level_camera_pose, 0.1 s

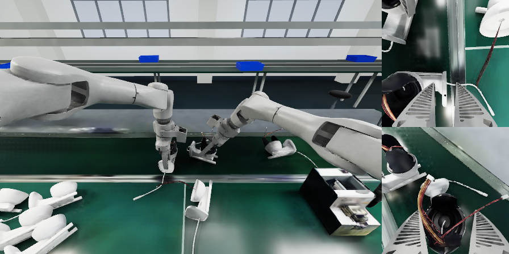R 88 566 648, -41 86 31, 60 0 80, 119. L -118 561 537, -3 100 0, -5 -1 -100, 46. Base. Camera 627, 0 55 84, 100 0 0
R522642412459586531560500580119 L471640384497600500495499400046 B500500500

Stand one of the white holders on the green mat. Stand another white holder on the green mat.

R522642412460586531560500580117 L470640384497600499495499400044
